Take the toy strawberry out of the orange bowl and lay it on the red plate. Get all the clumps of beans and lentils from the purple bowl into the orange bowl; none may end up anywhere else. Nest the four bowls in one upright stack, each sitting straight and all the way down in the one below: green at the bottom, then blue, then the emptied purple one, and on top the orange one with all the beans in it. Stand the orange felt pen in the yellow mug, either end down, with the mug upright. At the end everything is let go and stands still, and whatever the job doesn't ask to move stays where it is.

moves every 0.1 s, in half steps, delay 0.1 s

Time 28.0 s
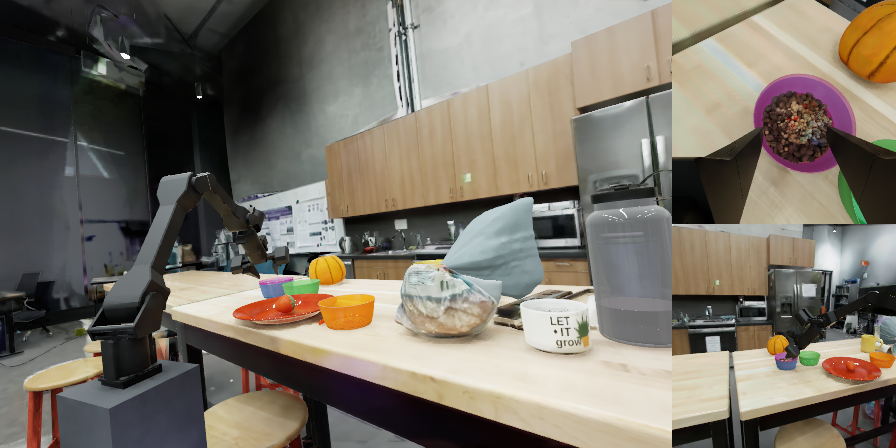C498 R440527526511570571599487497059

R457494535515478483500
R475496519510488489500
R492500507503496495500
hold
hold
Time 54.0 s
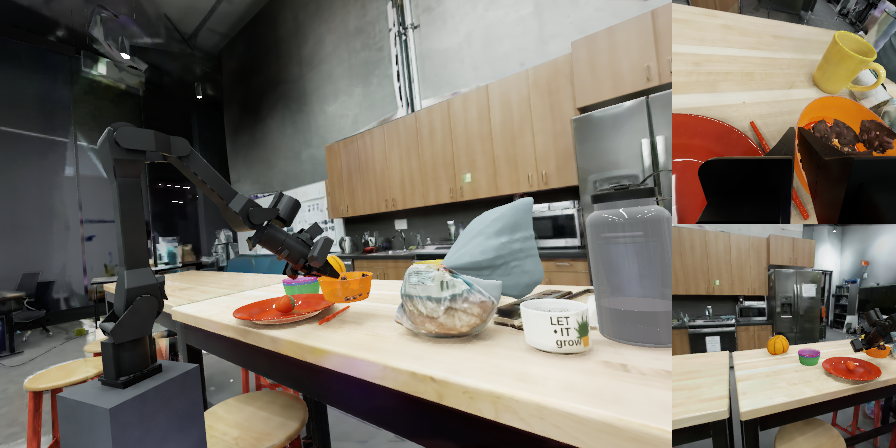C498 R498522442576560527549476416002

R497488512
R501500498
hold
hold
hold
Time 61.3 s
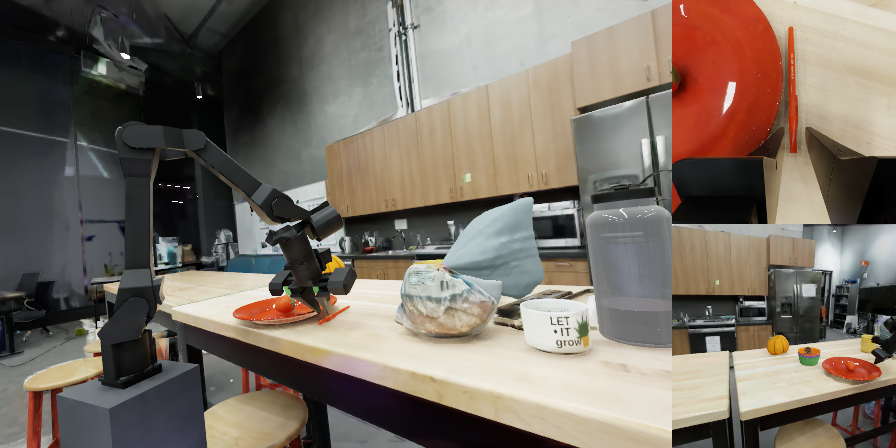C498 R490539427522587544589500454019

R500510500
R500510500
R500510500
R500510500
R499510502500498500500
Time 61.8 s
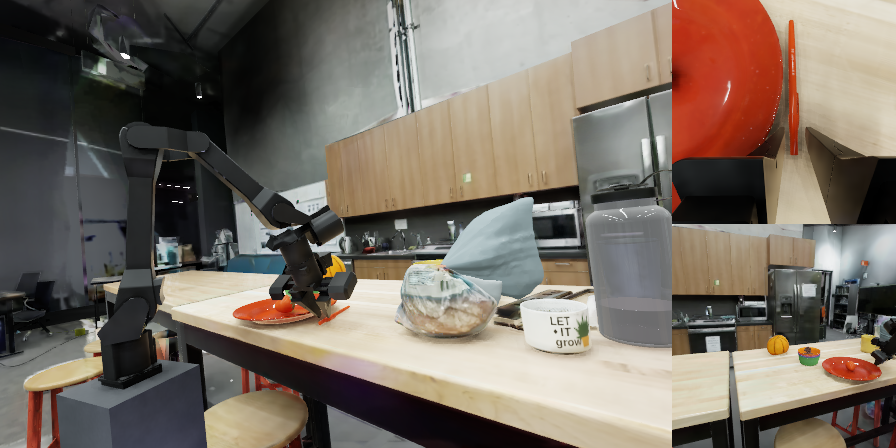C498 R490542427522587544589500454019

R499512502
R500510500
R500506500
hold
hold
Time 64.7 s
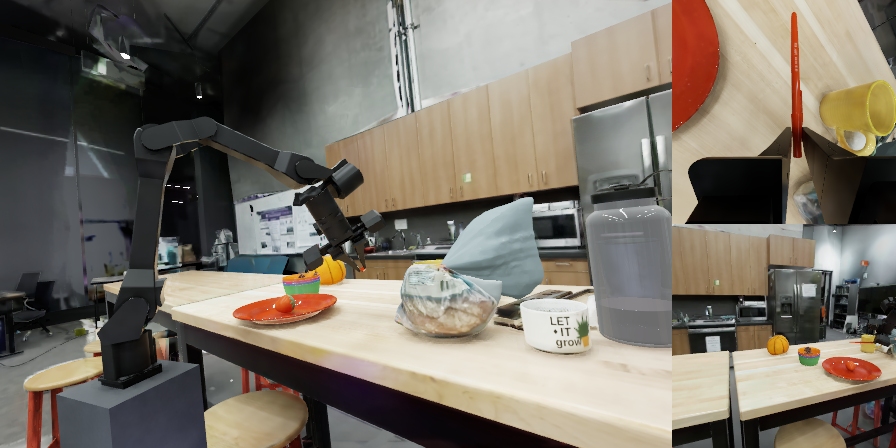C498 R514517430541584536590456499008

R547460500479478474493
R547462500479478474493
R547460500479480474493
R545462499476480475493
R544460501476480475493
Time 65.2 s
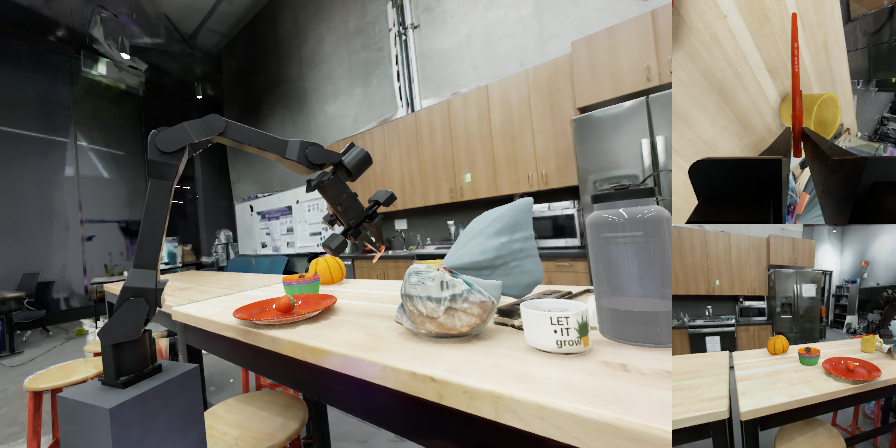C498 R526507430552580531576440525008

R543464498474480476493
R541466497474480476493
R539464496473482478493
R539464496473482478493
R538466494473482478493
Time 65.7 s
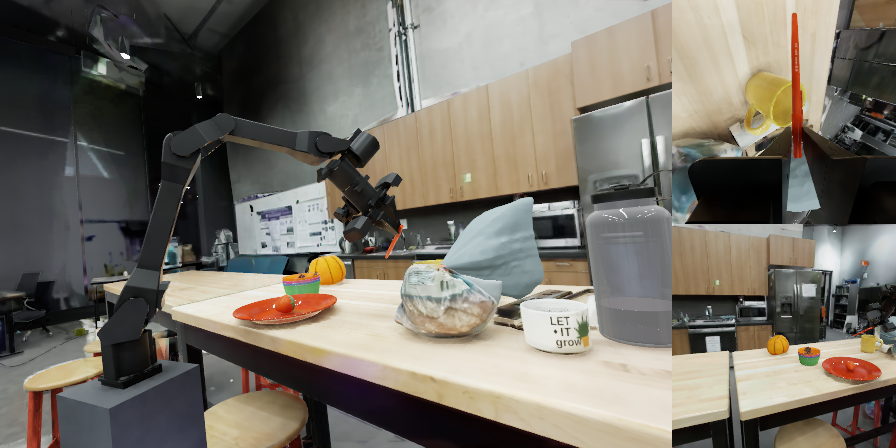C498 R537498431562575525557436551008

R538470494473484478493
R537470496470484479493
R536468495470484479493
R532470493469484481493
R532472493469484481493
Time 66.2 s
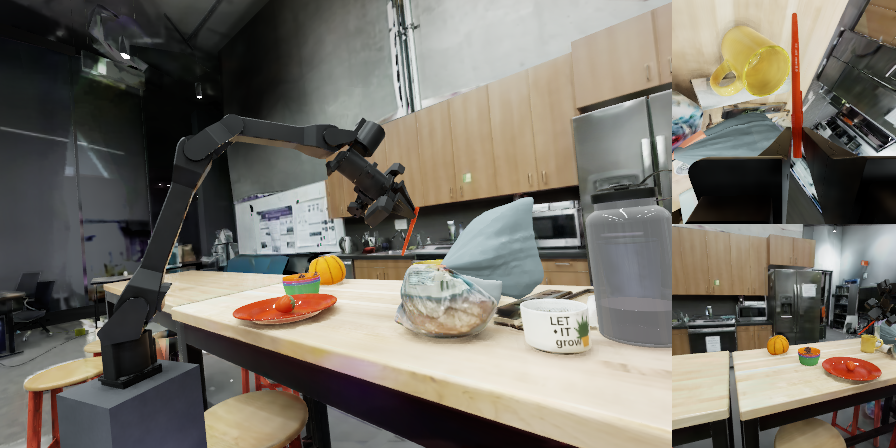C498 R546491430571568518536443574008

R530472492469486481493
R530474492467488480493
R528476491467490482493
R526478492468490483493
R519484493475490488493
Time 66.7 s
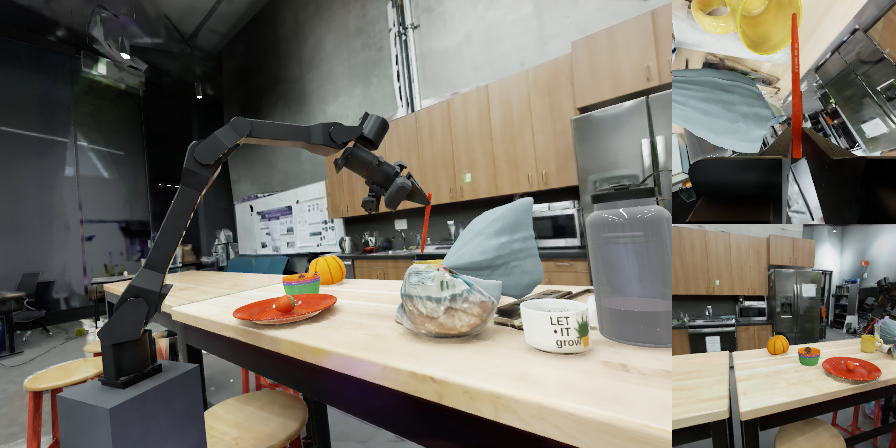C498 R553485428579560510517462591008

R514488493480494491493
R509492495489498495493
R504496497
hold
hold
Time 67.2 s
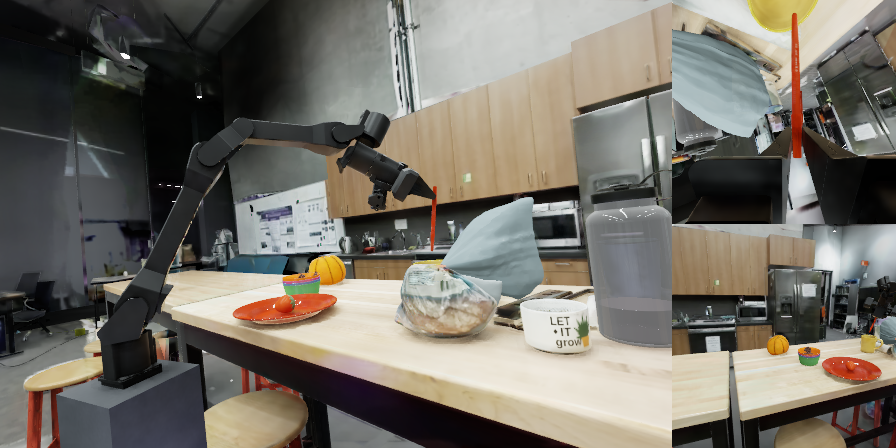C498 R556482428582557507511472595008

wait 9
R501512503
R505542509
R509582513
R506604516
R498612513
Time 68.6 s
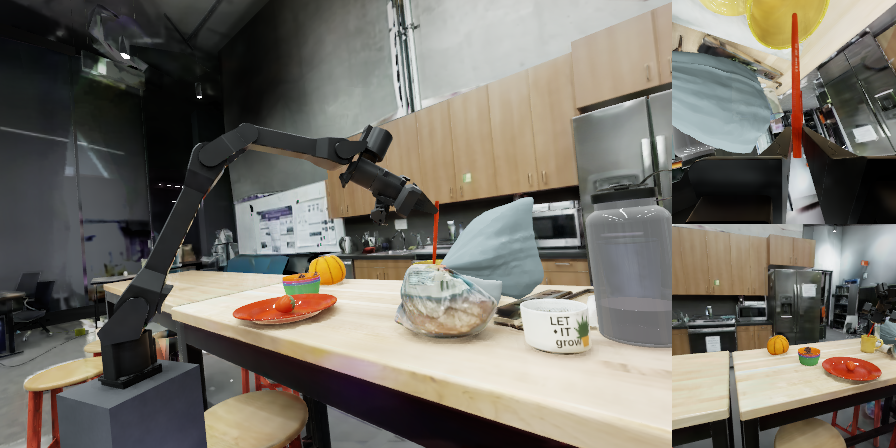C498 R557493429582557507511472595008

R491598509
R491562505
R495524502
R497502501
hold
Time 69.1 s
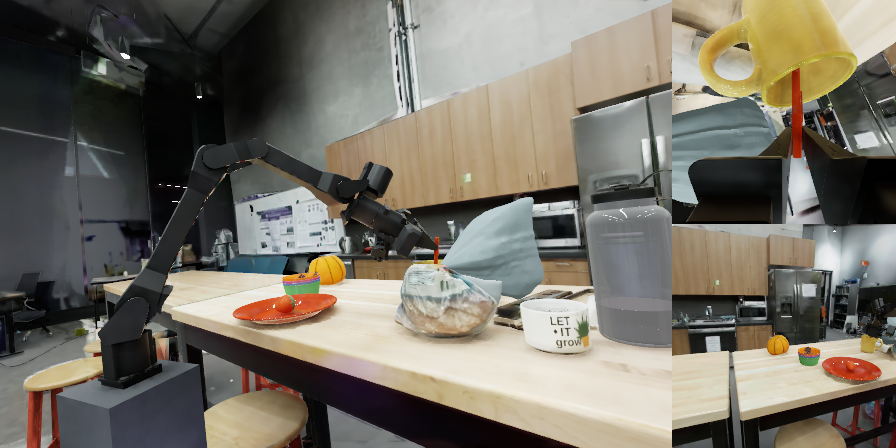C498 R555510431582557507511472595008

hold
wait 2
R500500500500500500516
R500500500500500500516
R500496500501500498514
R497498501
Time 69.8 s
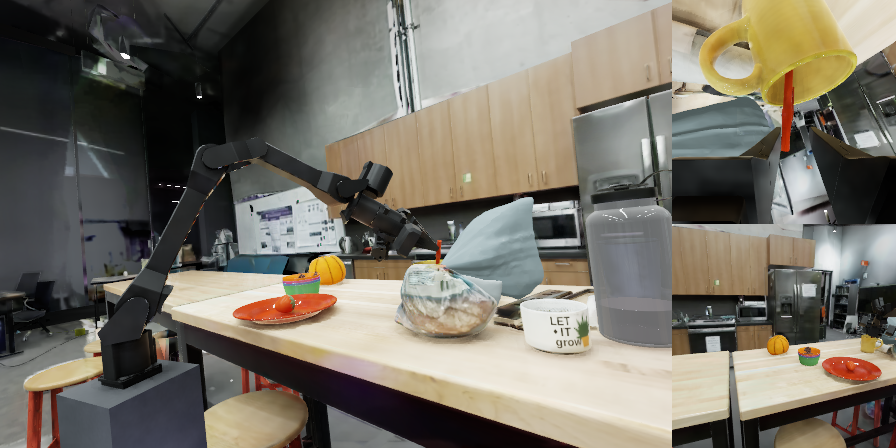C498 R555510431582557507511472595025

R483480499
R469462496
R451444497
R443436493
R447440495
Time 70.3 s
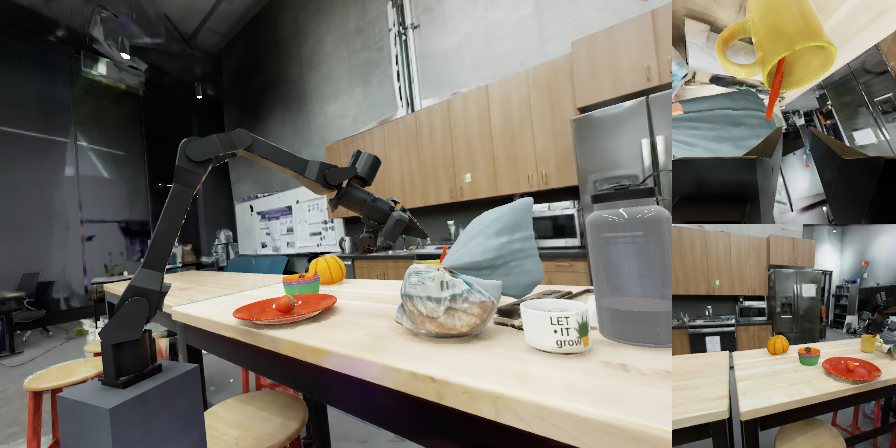C498 R548501430582556507511471595023

R456446495
R475470497
R492490498
hold
hold
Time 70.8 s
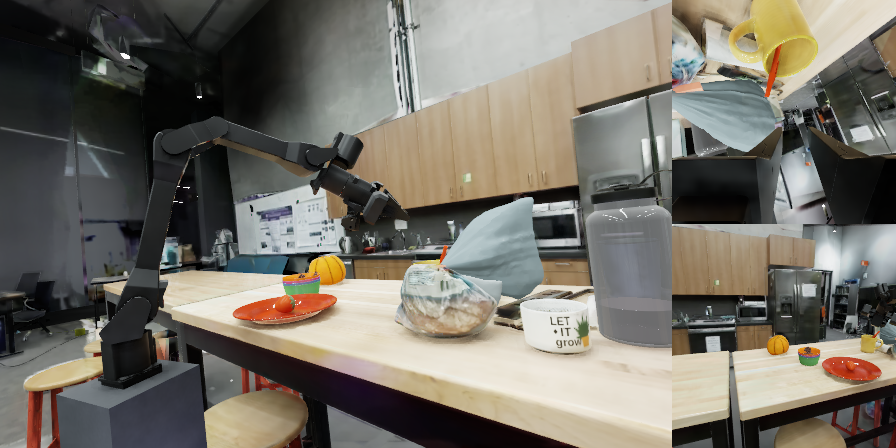C498 R541492430582556507511471595023

hold
hold
hold
hold
hold
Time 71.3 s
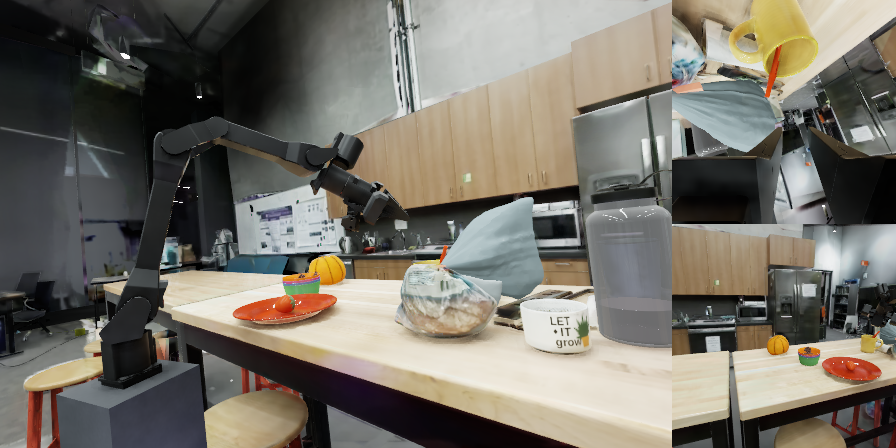C498 R541492430582556507511471595023

hold
hold
hold
hold
hold
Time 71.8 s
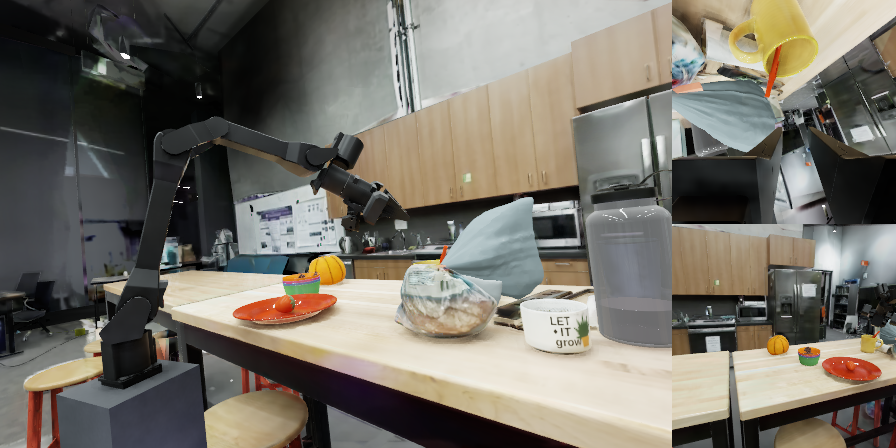C498 R541492430582556507511471595023

done
